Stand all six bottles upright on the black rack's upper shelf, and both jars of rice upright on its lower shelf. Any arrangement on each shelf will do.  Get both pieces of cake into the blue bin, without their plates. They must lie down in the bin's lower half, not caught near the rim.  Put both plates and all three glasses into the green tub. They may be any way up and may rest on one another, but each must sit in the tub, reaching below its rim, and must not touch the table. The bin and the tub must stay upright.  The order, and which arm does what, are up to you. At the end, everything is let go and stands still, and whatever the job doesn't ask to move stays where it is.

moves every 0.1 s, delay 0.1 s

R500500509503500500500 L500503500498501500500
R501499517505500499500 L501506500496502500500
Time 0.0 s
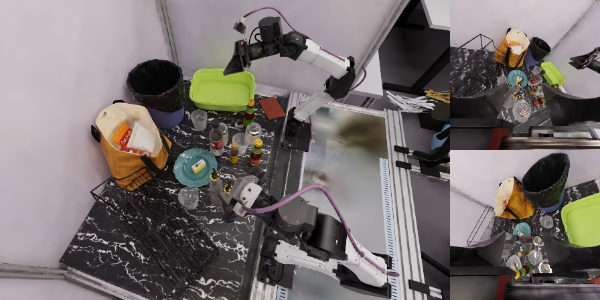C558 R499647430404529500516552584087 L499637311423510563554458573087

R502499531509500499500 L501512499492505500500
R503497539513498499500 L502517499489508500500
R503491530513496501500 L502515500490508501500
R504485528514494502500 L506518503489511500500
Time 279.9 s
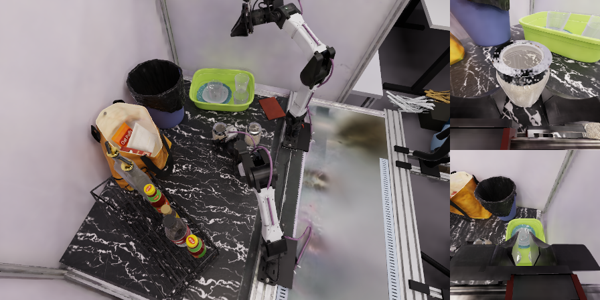C558 R505645490404527510511502599023 L491738416448506585585500552078

L500499500500500500460
L499493500
L500487500
L500482500
L500476500
L500465499
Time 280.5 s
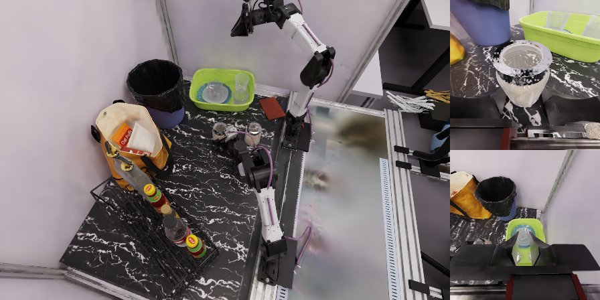C558 R505645490404527510511501599023 L491738416448508585585500552078

L500453500
L500435500503500501490
L500417500506500502490
L500425500508500502490
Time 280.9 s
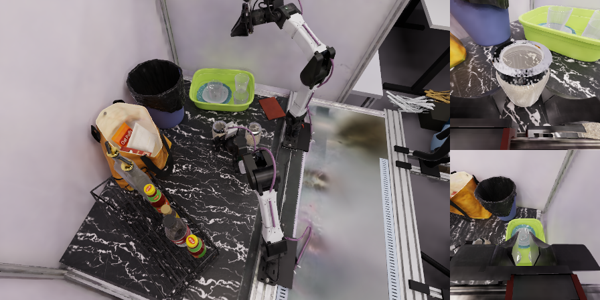C558 R505645490404527510511501599023 L491732415448514584585502552078

L500426500508500502490
L500434500507499502490
L500449500505499501490
L499453501506499502490
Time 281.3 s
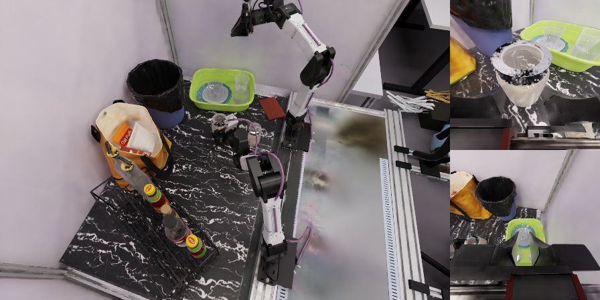C558 R505645490404527510511501599023 L491721415448514584585502552078

L498455503509500502490
L498457503510500502490
L498457503510500503490
L499455504511500503490
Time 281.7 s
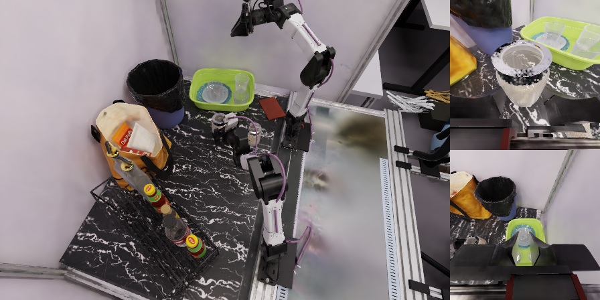C558 R505645490404527510511501599023 L491721414448516584585503552078

L499456504511500503490
L499463504509500502490
L499478503507500502490
L499494502503500501490
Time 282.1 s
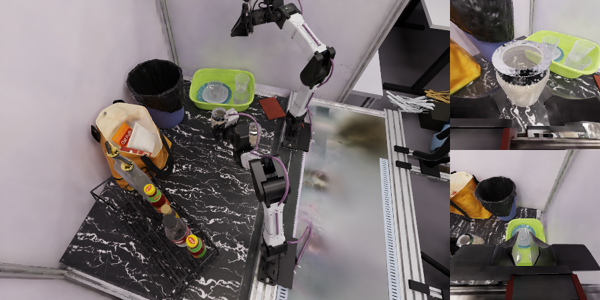C558 R505645490404527510511501599023 L491708416448506585585500553078

L500506500
L500510499
L500511499
L500511499
L500511499
L500511499
L500511499
L500511499
L501511499
L500510499
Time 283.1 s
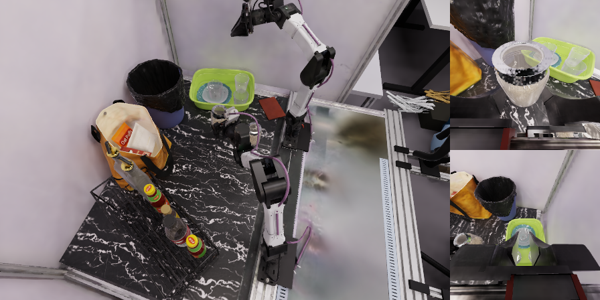C558 R505645490404527510511501599023 L491707416448505585585499553078

L500508499
L500504499
L501503499
L501502499
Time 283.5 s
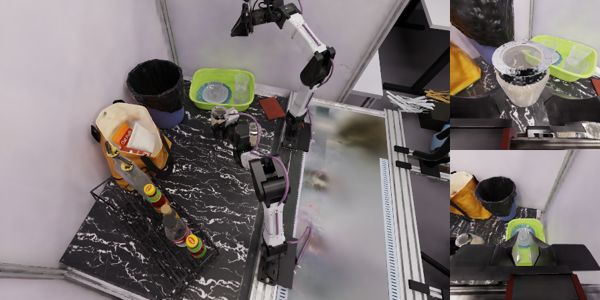C558 R505645490404527510511501599023 L491709416448506585585499553078

L500502499
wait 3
L497497494499496500490
L494494488499493500490
L486491475499487500490
